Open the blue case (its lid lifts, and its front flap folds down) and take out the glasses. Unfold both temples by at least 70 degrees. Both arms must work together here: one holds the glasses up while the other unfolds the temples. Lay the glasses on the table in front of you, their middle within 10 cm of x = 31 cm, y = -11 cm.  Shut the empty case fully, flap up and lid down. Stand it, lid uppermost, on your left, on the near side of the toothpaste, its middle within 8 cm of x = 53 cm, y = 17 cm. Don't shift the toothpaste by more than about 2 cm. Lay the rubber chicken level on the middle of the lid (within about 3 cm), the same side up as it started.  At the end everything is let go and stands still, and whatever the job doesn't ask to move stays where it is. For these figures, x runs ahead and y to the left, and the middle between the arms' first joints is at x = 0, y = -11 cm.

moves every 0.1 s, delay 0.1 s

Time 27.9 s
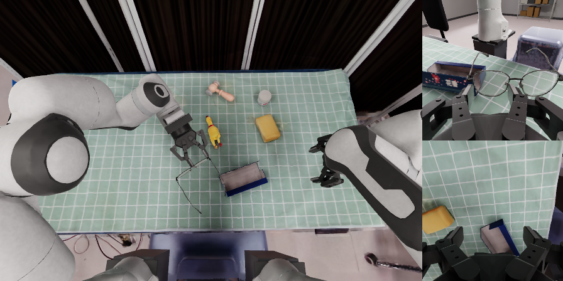C568 R581675295475597504491501400085e563557193 L491699305551541424416503445048e425589274

R529494496499497492500 L497506497500514499490
R527495496499499493500 L498505498500512500490
R527493496499498493500 L502513499500506500490
R528494497499497491500 L498520496500503500490
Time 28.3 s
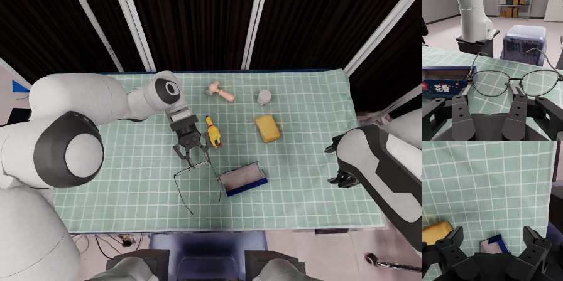C568 R592673294485599502494501400085e562557192 L491701303539541417409504459048e428594277

R527494497499498493500 L496519496
R522496497499499495500 L500519499
R519496498499498495500 L501516501
R520496498499498494500 L500516501
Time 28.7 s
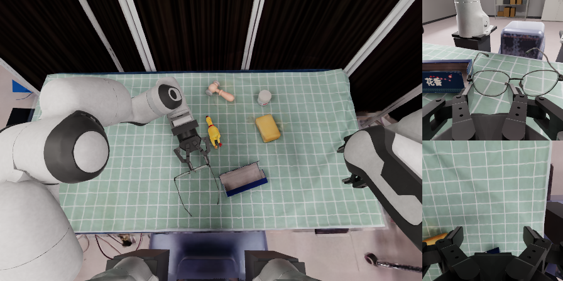C568 R601671293494600501497501400085e562557193 L490708302537540416408503461048e428598280

R516497498499499495500 L500515500
R512498499499499496500 L500511501
R507499499 L500506501
R503499500 L500506501
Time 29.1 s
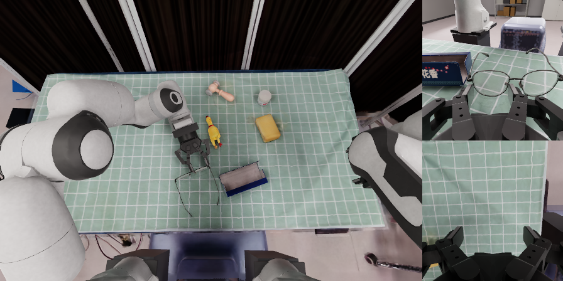C568 R607669293500600500499500400085e561557193 L490713302537540416408503461048e428601281

L499508501
L500510500
L500509500
L500507500
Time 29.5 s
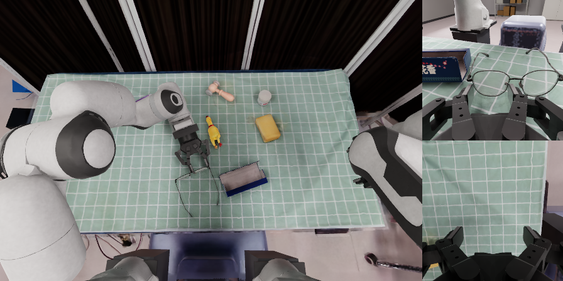C568 R607669293500600500499500400085e561557194 L490715302537540416408503461048e428602282

L500506501
L500506501
L500505501500501500514
L499503500501501500508
